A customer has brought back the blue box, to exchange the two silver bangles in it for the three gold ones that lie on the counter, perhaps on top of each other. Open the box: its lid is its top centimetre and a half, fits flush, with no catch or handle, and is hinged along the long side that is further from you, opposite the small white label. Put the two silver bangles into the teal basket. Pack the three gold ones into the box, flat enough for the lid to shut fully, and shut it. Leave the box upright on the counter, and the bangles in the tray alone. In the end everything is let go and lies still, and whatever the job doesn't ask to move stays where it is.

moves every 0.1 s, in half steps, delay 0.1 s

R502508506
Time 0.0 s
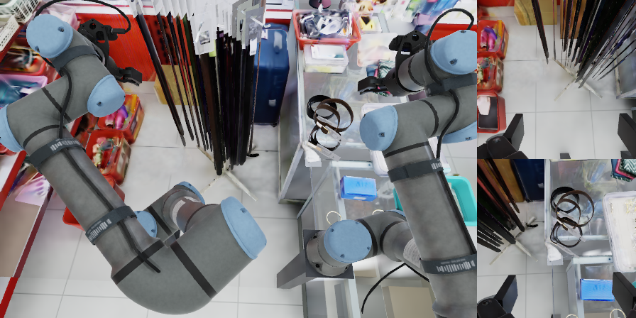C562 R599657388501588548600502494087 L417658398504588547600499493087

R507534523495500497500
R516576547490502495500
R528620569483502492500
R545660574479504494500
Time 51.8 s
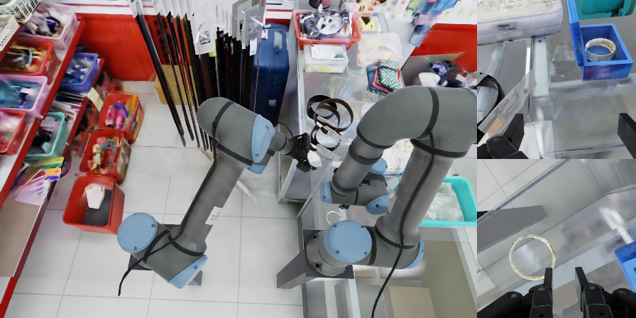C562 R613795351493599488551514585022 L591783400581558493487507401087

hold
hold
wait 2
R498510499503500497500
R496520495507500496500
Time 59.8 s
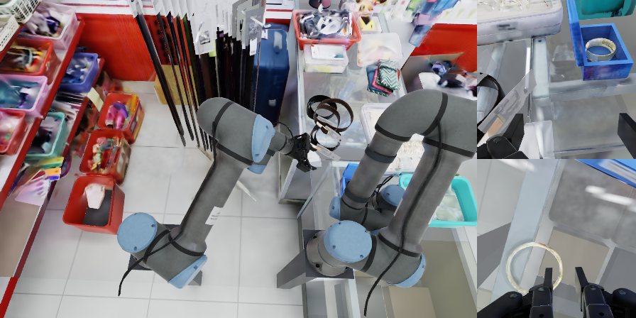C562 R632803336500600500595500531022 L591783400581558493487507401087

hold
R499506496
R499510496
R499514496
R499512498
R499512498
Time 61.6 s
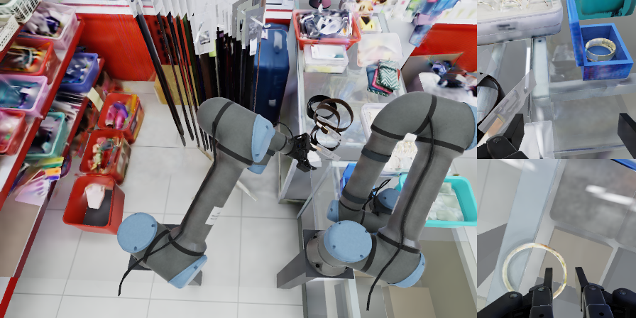C562 R632809334500600500595500531022 L591783400581558493487507401087

R501506502
R501506502
R501506502
R501504502
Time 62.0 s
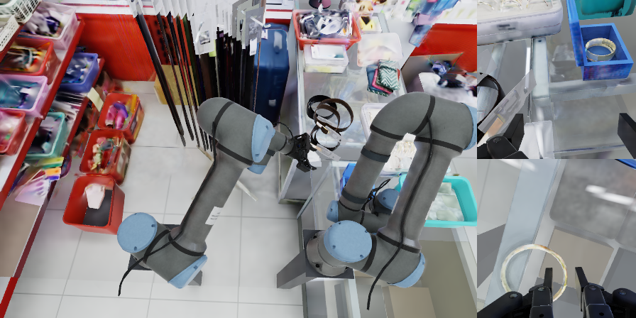C562 R632810334500600500595500531022 L591783400581558493487507401087

hold
hold
hold
hold
R500502500500502500477
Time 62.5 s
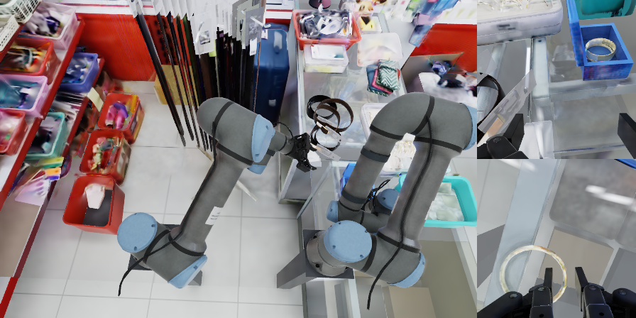C562 R632810335500600500595500531022 L591783400581558493487507401087

R500500500500502500477
R500500500500502500478
R500500500500500500494
R500500500500500500494
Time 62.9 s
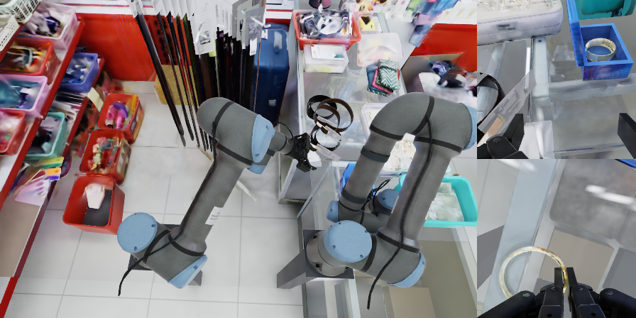C562 R632810335500600500595500530005 L591783400581558493487507401087

R500500500500500500494
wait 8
R500492500
R500486500
R501476502
R501474504
R505472511
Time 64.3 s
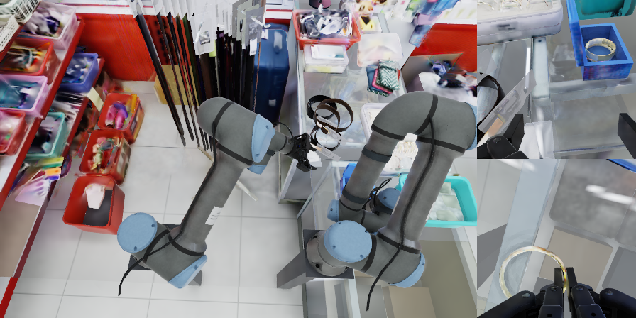C562 R632806335500600500595500530005 L591783400581558493487507401087

R506476515
R508478519
R508478519
R508476521
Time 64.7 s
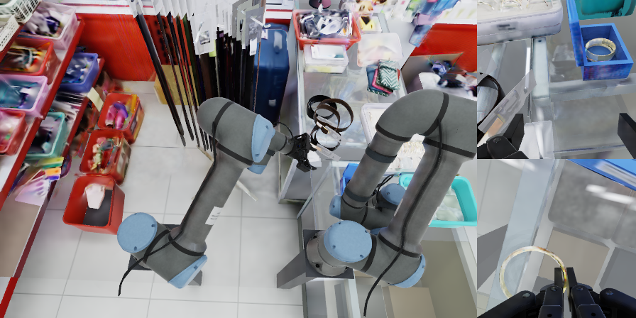C562 R633802338500600500595500530005 L591783400581558493487507401087

R508476521
R508478521
R508478519
R508478519
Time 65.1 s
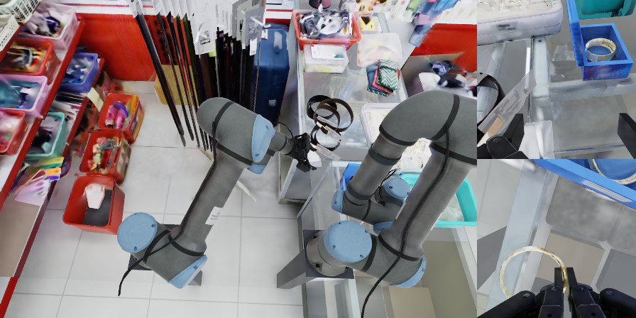C562 R634798341500600500595500530005 L591783400581558493487507401087

R508476519
R506486513
R502494508
hold
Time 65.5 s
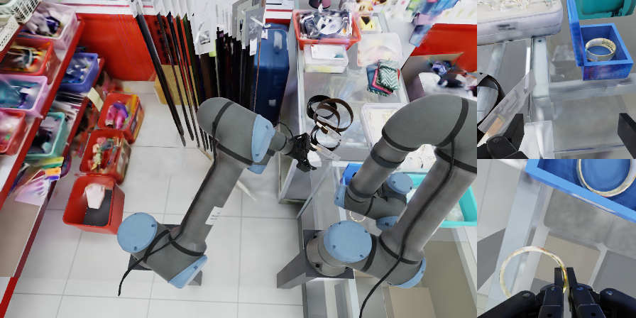C562 R635795343500600500595500530005 L591783400581558493487507401087

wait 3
R506502513500506500494
R520506546500518500494
R535510590498536501494
R548508621500550500494
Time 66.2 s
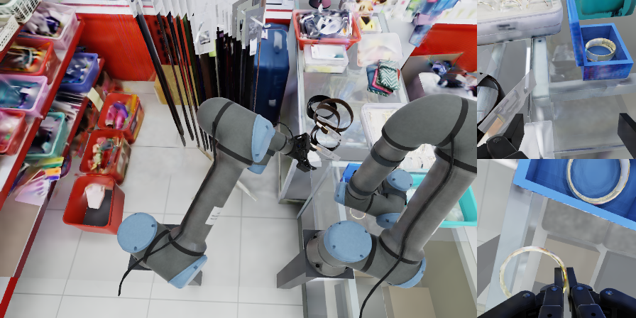C562 R638797351500600500598500520005 L591783400581558493487507401087

R551500631500554500494
R544494616500548500494
R529492579500532500494
R513496536500514500494
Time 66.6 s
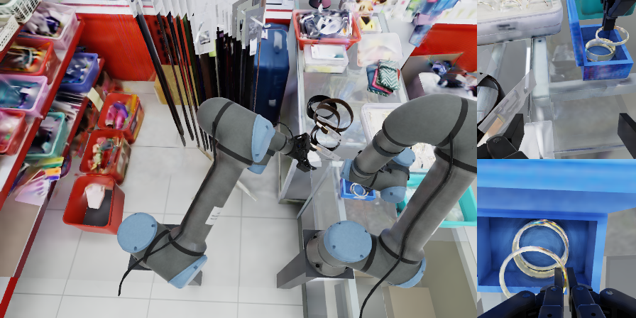C562 R646796372500600500599500490005 L591783400581558493487507401087

R502500508
R500500500
hold
hold
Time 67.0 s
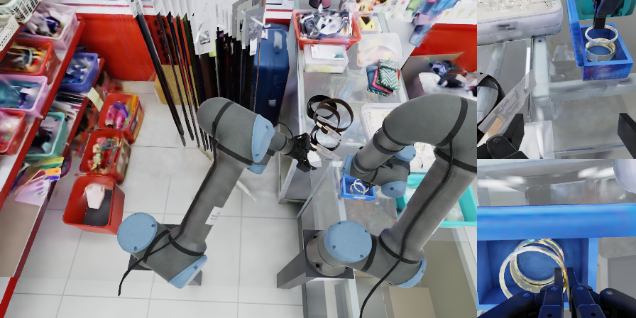C562 R647796373500600500599500489005 L591783400581558493487507401087

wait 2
R499506498
R499512498
R499518496
R497518497
R498520499
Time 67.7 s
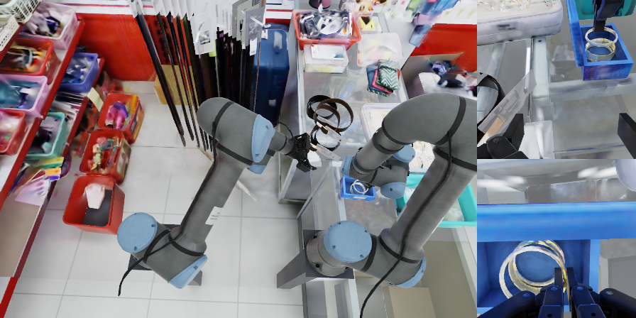C562 R646799373500600500599500489005 L591783400581558493487507401087

R499522498
R499520498
R499516498
R500510500
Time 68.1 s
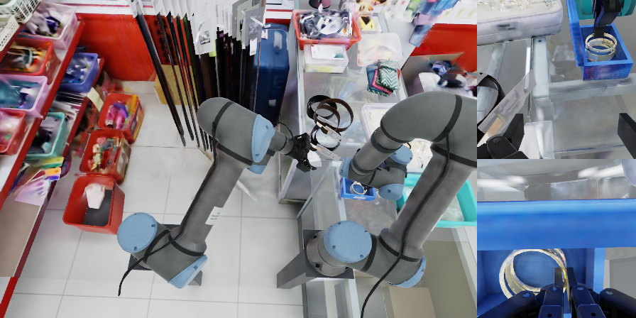C562 R646802373500600500599500489005 L591783400581558493487507401087

R500508500
R500504500500502500514
R499502498500502500509
R499502498500500500509
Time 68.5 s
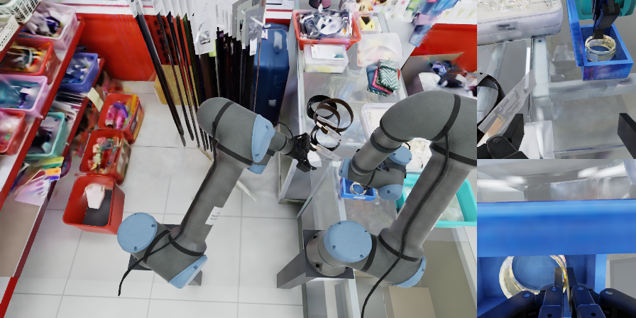C562 R646802373500600500599500488016 L591783400581558493487507401087

hold
R499490498
R499478498
R500468500
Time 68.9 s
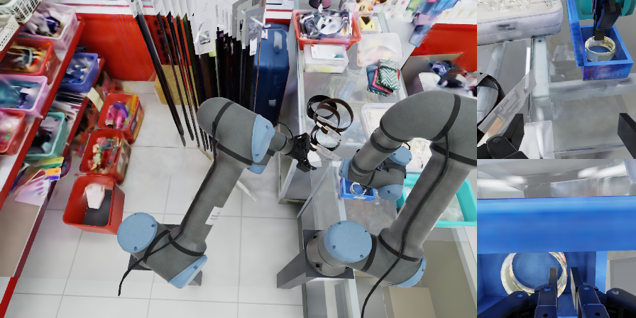C562 R646801373500600500599500489014 L591783400581558493487507401087

R501466502
R499466502500490500508
R494468502500482500508
R490472503500468500508
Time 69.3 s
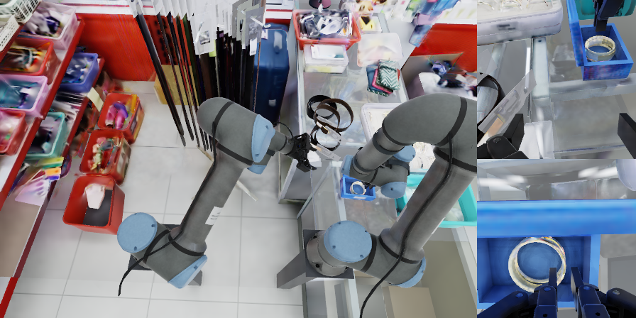C562 R646795373500600499600500494022 L591783400581558493487507401087

R488474503500464500500
R488476503500458500500
R488478503500460500500
R488478503500458500500
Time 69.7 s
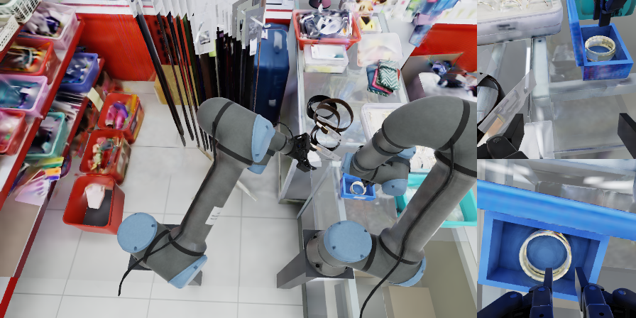C562 R644791373500600499598500519022 L591783400581558493487507401087

R488478503500460500500
R488478503502458499500
R488478503502460499500
R488478503500458500500
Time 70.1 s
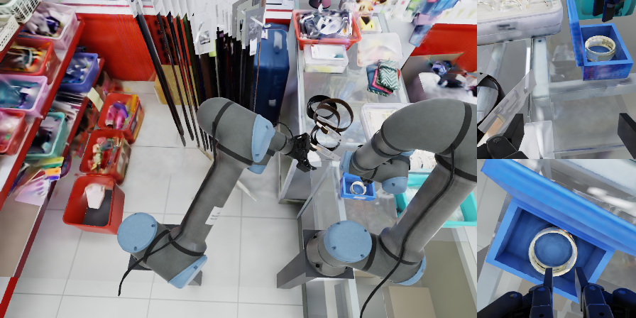C562 R642787374500600500590500544022 L591783400581558493487507401087

R488478503500460500500
R489478505500458500500
R489478505500460500500
R487478504500458500500
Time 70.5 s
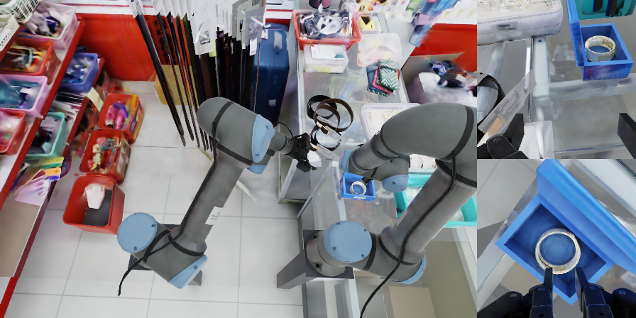C562 R639783375500600499573501568022 L591783400581558493487507401087

R489478505500460500500
R488478503500458500500
R488478503500460500500
R489478505502458499500
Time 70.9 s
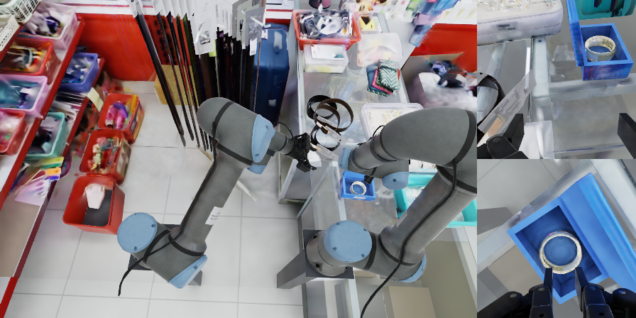C562 R637780375500600499556501583022 L591783400581558493487507401087

R488478503502460499500
R492486502500474500500
R496492501500490500500
hold
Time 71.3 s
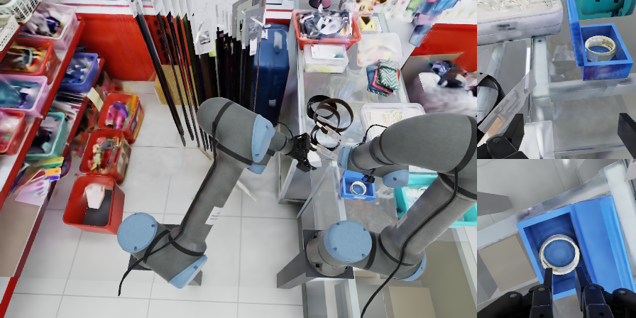C562 R636777376500600500541501591022 L591783400581558493487507401087

hold
hold
R501496512500486500522
R502494522500472500522
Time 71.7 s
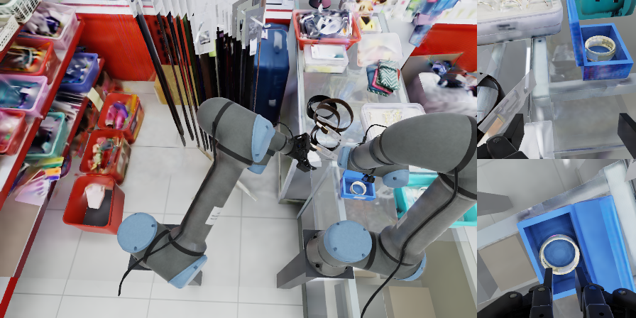C562 R636777377500600500536500593031 L591783400581558493487507401087

R505492530500464500520
R504496528500466500506
R504496528500472500500
R502498529500476500500
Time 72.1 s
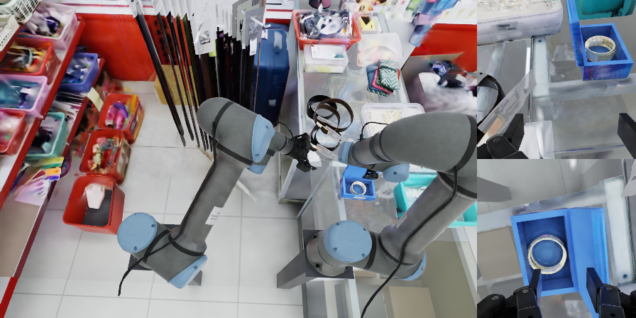C562 R637775381500600500518500598044 L591783400581558493487507401087

R504498528500486500500
R505500530500492500500
R505502530
R502504529
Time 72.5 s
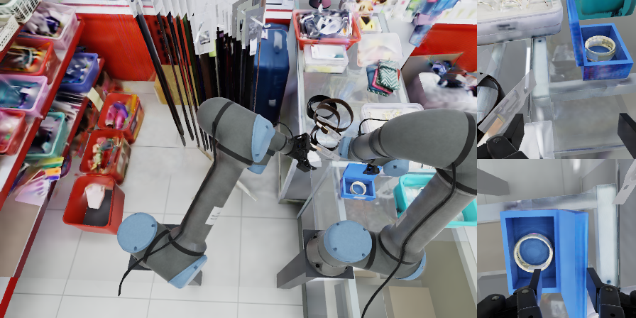C562 R638775388500600501512499599044 L591783400581558493487507401087

R502514520
R500522515
R500528506
R499530502
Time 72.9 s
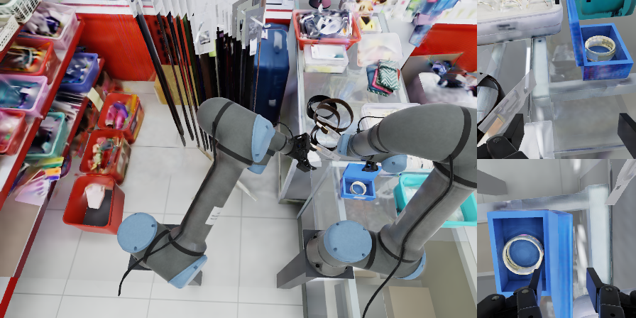C562 R638779390500600500512500599044 L591783400581558493487507401087

R499522488
R498512478
R497506470
R498504473
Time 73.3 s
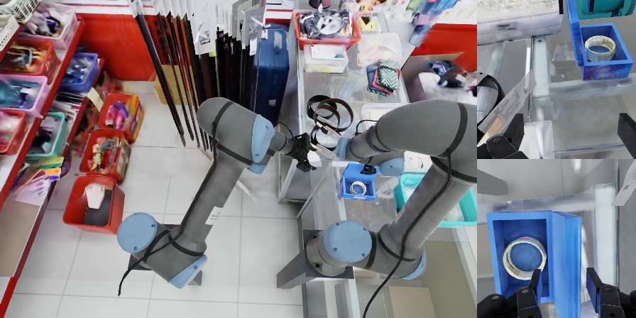C562 R637781386500600500511500599044 L591783400581558493487507401087

R498508471
R498506473
R498510473
R497510474
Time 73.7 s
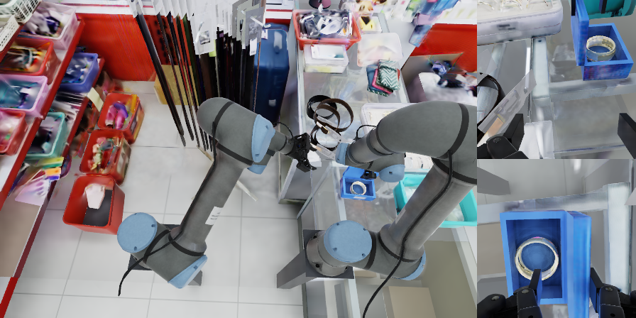C562 R637783382500600500512500599044 L591783400581558493487507401087

R497512476502500499500
R497514476506500498500
R498516480508500500505
R499518482510500499505
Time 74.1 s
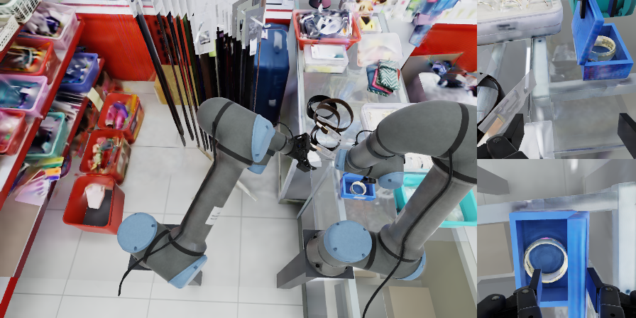C562 R636785378501600504511495599047 L591783400581558493487507401087

R500520485510500499509
R500520485510500499505
R498520486510500499508
R499520488510500499505
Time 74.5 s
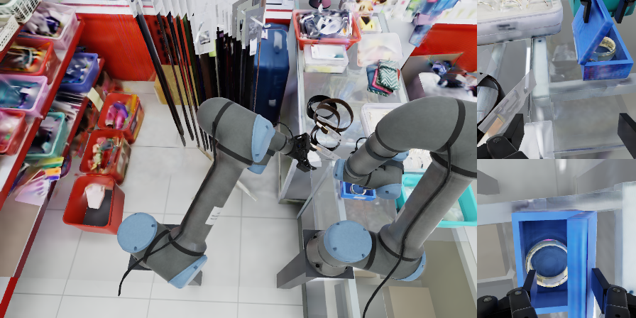C562 R636788376501599511511489599054 L591783400581558493487507401087

R499522490510500499508
R500522492508500500505
R500522492508500500508
R498522492510500499505
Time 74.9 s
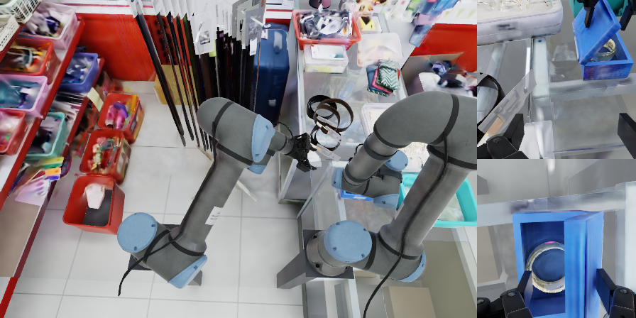C562 R636792375502598518511482598064 L591783400581558493487507401087

R500522494510500499507
R498522494510500499500
R500522494506500498500
R498520492506500498500
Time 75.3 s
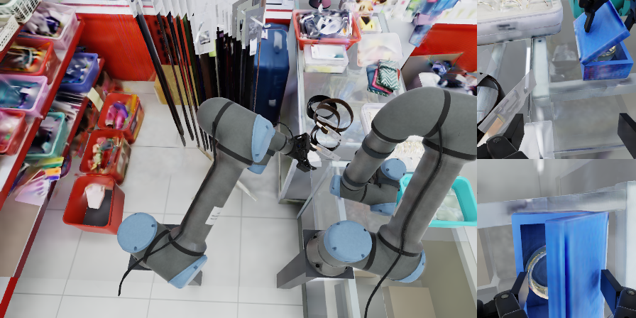C562 R636795374503597523511477597069 L591783400581558493487507401087

R500516494
R500514494
R500510492
R500506492
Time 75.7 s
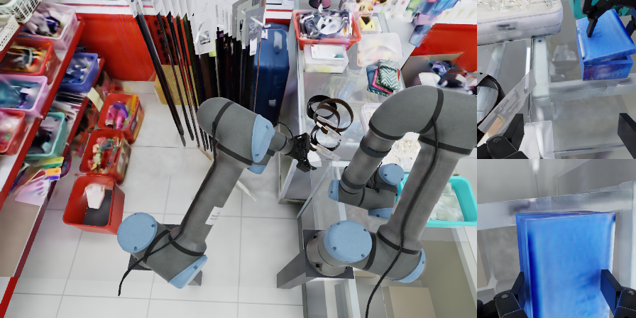C562 R636798373503597525511475596069 L591783400581558493487507401087

R499502488
R498502486
R497494482498500501518
R498486480498500501518
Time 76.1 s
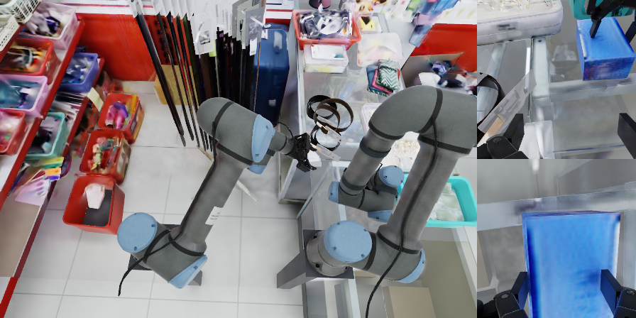C562 R635797370503597524511476596077 L591783400581558493487507401087

R500476485494500502517
R500474492490500501500
R499472498486500502500
R499472498486500502500
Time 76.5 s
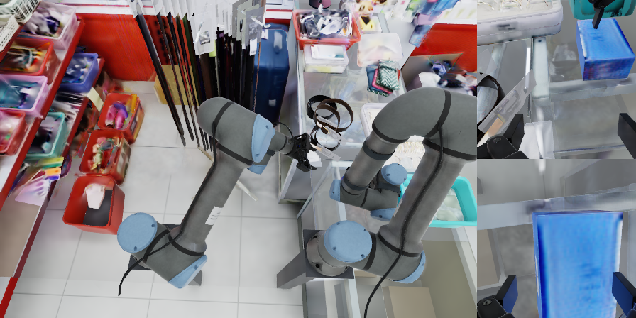C562 R635793369502598518511482598087 L591783400581558493487507401087

R502470499486500502500
R502470499485500500500
R500470500484500501500
R500472500484500503500
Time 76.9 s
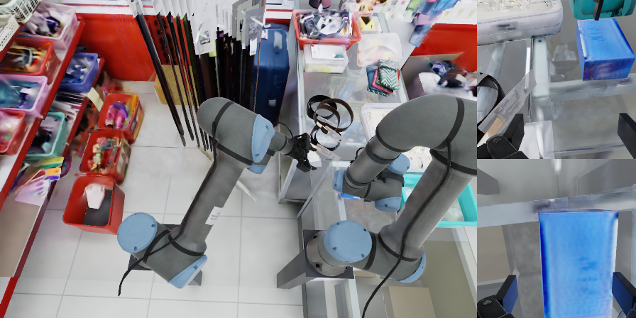C562 R635787368501600508511492599087 L591783400581558493487507401087

R501472502484500503500
R502472499486500502500
R500480500492500500500
R500490500
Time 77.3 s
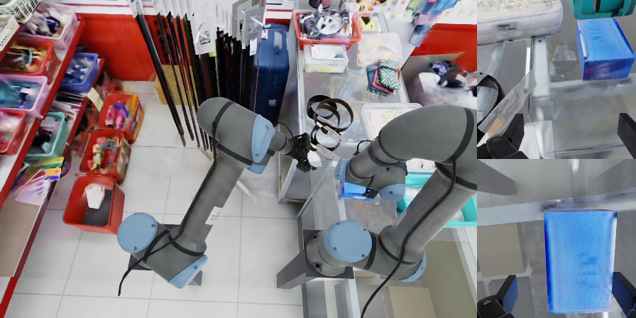C562 R635783368500600500511500599087 L591783400581558493487507401087

hold
hold
hold
hold
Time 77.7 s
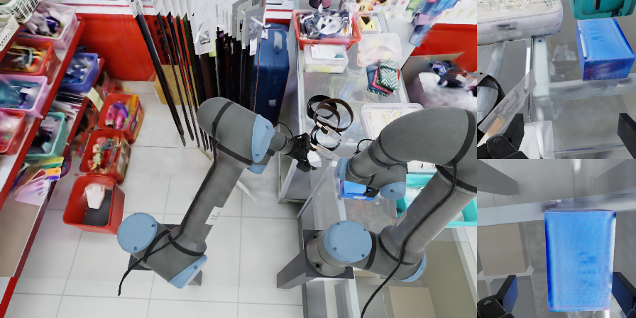C562 R635783368500600500511500599087 L591783400581558493487507401087

hold
hold
hold
hold
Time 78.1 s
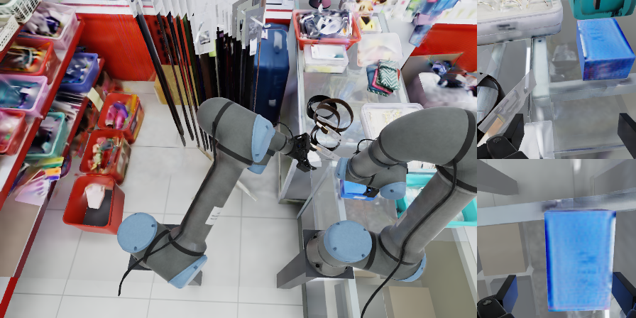C562 R635783368500600500511500599087 L591783400581558493487507401087

hold
hold
hold
hold
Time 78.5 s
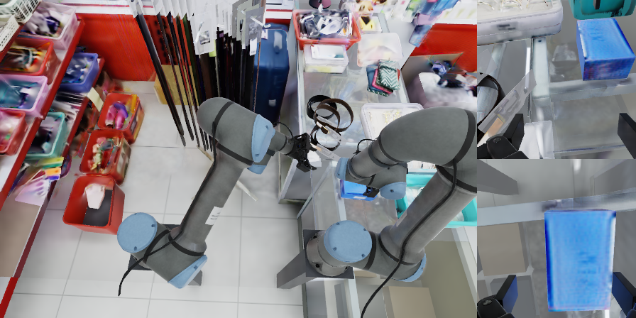C562 R635783368500600500511500599087 L591783400581558493487507401087

done
